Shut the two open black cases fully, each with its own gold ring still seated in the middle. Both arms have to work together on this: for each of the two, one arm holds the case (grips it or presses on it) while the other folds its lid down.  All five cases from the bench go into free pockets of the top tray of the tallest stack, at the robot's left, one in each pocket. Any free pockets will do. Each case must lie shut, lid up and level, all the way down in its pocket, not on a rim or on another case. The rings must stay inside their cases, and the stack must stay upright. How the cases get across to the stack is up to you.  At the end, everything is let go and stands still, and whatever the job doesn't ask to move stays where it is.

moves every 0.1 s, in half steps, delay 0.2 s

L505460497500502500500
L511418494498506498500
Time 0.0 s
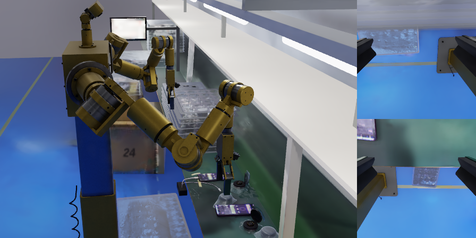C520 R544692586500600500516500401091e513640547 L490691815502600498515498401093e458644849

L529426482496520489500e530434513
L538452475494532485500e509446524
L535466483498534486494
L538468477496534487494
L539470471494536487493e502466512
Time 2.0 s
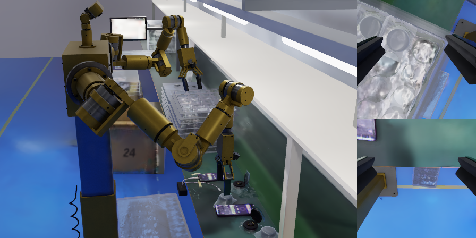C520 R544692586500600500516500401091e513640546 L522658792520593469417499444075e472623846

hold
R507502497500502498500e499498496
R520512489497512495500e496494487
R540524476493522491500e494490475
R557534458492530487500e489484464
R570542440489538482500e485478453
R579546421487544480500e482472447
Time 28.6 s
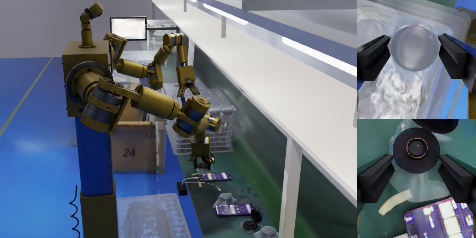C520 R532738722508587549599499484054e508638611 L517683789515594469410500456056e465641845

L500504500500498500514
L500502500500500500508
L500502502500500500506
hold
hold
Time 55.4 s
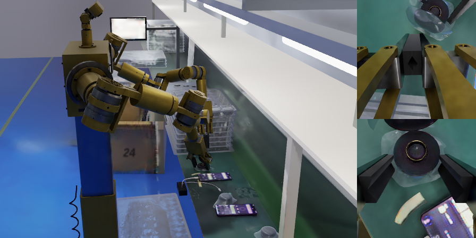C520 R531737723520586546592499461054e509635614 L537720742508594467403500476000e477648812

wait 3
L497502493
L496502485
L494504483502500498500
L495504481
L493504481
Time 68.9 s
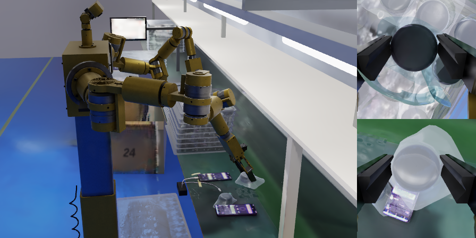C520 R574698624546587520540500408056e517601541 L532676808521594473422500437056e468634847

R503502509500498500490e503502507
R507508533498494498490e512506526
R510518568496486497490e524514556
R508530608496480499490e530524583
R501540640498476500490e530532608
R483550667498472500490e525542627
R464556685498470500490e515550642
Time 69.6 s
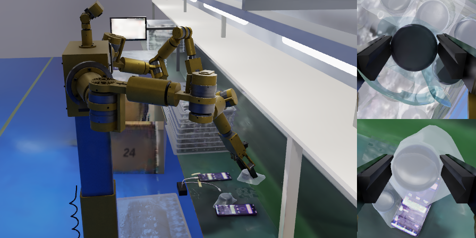C520 R577702640545586522549497413056e521604554 L532676808521594473422500438056e468634847

R441562699500468500490e501556652
R419566702502466502490e485558653
R395566698501468504490e467558651
R381560686501470504490e454554645
R369554668501472504490e444548631
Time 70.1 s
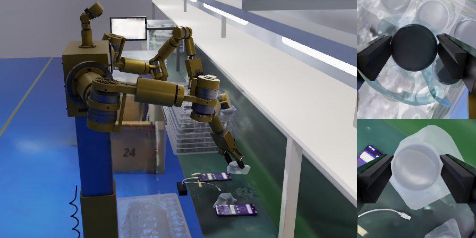C520 R566716687539586533571496430056e522616589 L532676808521594473422500438056e468634847

R373546643501476504490e441542610
R383534616501480504490e442532588
R407524583501486504490e454522564
R440514550502492502490e472512536
R475506520e488504514
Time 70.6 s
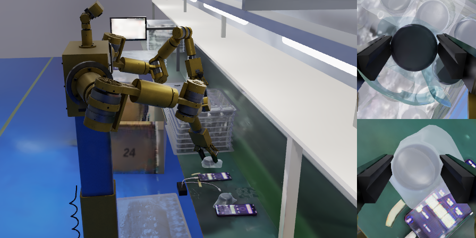C520 R539727723528587541584498446056e510626617 L532676808521594473422500438056e468634847

R493502505
hold
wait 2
R498512500 L501512504
R496522499 L503522509
R496518497 L501518506
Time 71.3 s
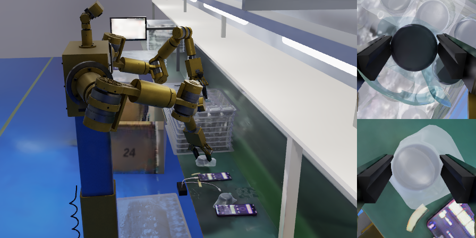C520 R534729727527586543585499448056e507628621 L533676808521594473422500438056e468634847

R498514498 L500516502
R500516500 L500518502
R498518500 L498520502
R498518500 L498518502
R498514500 L498514500
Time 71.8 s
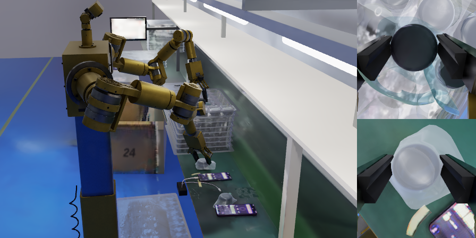C520 R533733727527586543585499448056e505630622 L533681808521594473422500438056e466637847

R498510500e494518497 L500512500
R500508500e494518497 L500508500
R498508500 L498506500
R500504500500500500518 L500504500500500500514
R500502500500500500518 L500502500502500500508
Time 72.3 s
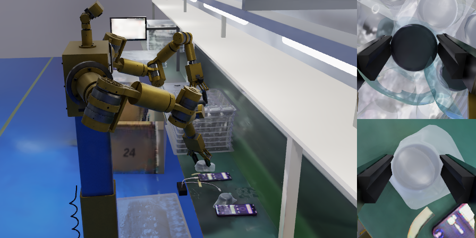C520 R533736728527586543586499448056e504633622 L533683808521594473422500438056e465638847

R500500500500500500516 L500502502502500500506
hold
hold
hold
hold
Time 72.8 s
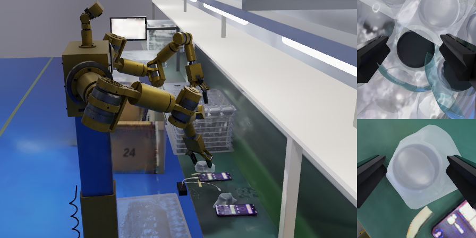C520 R533736727527586543586499448072e504634622 L533684808521594473422500438064e465638847

R500480500 L500466486500500500509
R500460500 L498434471500500500509
R505450491500494500500 L504426448498500498507
R509450479500488500500 L507436430
R519448452500478500500 L504442420
R525448431500468498500 L502442417
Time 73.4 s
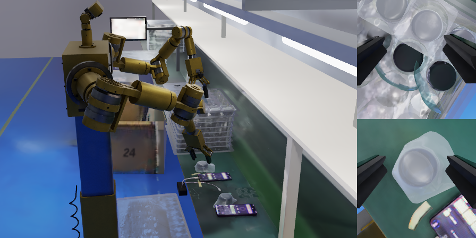C520 R532729726525587543587499451072e508630618 L533673802521594473423499436072e471633843

R537450419500468498500 L502442417
R535450418500468500500 L502442417
R535448418502480500500 L500442417
R532448420502492500500 L500442417
R522470451 L502464450
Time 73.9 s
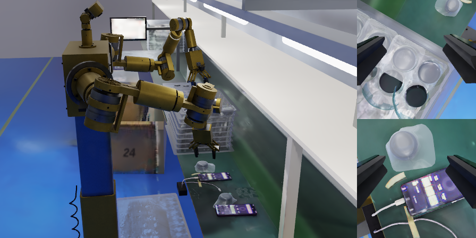C520 R535716710511587549598499479072e519624597 L533659781521594473423499436072e481624831

R513490484 L501486482e505482495
Le499492506
L501500504
hold
hold
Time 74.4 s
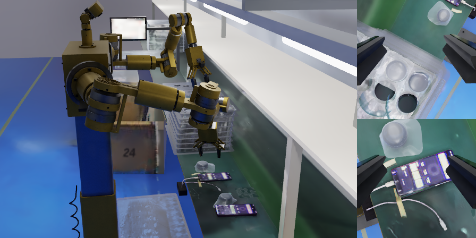C520 R539711701510586549598499481072e522621586 L532653773521594473422500438072e486619825

hold
R506506487e502502490
R521522453e502510458
R539540405500500502500e501520415
R549556362e496524382
R552562334e485522362
R545558325e475514359
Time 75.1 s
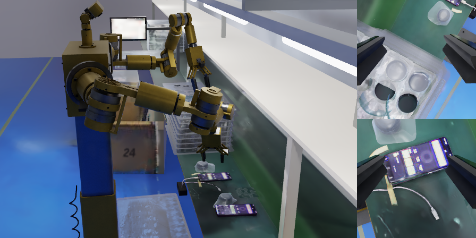C520 R544715690509586550599499483072e522623576 L532653773521594473422500438072e485619825

R538550332498506502500e467506372
R528538359498506500500e467500398
R516524407e475498436
R506512458e490498474
R502504488
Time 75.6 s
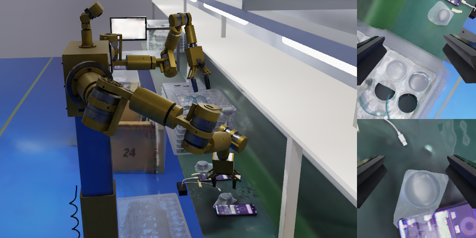C520 R553727652510586550598499481072e517626547 L532653773521594473422500438072e485619825

hold
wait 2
L503510490e501504494
L513540468499502504500e502520484
L523582439499502506500e501540470
L527622415501502506500e496562459
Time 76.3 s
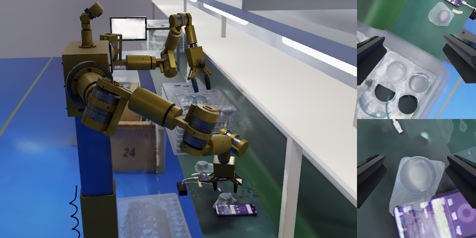C520 R553728649510586549598499480072e515626544 L534655771521594473422500437072e485620824

L519656400501506506500e491578450
L509680390501510504500e482590445
L493694386501512504500e473594441
L477692387502514502500e467590440
L461676395502516500500e462584444
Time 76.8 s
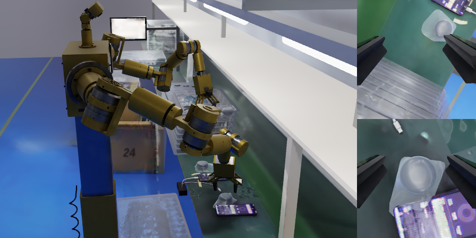C520 R553728649510586549598499480072e515626544 L541690748519594472419498441072e483636814

L451650408502516498500e461570452
L455612426500514498500e467554463
L466568454500510500500e477532476
L483528481e492512489
L495506495
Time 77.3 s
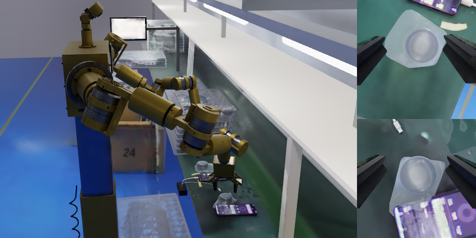C520 R553728649510586549598499480072e515626544 L533726725517594470413500451072e475654802

hold
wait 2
R501510496500502500510 L500510500500500500510
R501520492498502500510 L502520500500500500510
R499524492498500500507 L500526500500500502507
R501524496 L498526500
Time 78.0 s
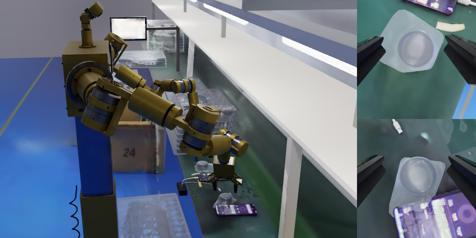C520 R553729649511586549598499480077e515626544 L533729723517594470412500452077e474655801

R500524498 L498522500
R498522500 L498522500
R498518500 L500518500
R498516500 L498516500
R498512500500500500492 L500512500500500500492
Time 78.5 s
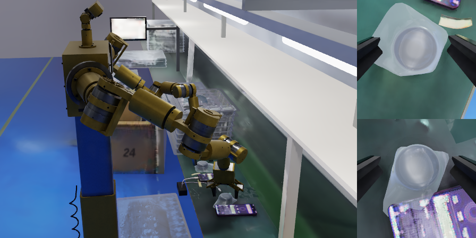C520 R553735647511587548598499480081e515629544 L533735723516594470412500452081e472657800

R498508500500500500492 L498508500500500500492
R500504500500500500460 L498504500500500500460
R500502502500500500465 L500502500500500500465
R500500500500500500476 L500500500500500500476
R500500500500500500484 L500500500500500500483
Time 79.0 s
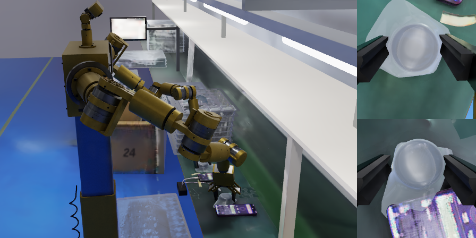C520 R553737647511587548598499480059e514630545 L533737723516594470412500452059e472658800

R500500500500500500484 L500500500500500500483
R500500500500500500484 L500500500500500500483
R500474500 L500454500
R500450500 L500408500
R506438501502502500490 L505386509500504498490
R506438501502506500490 L503388521500508498490
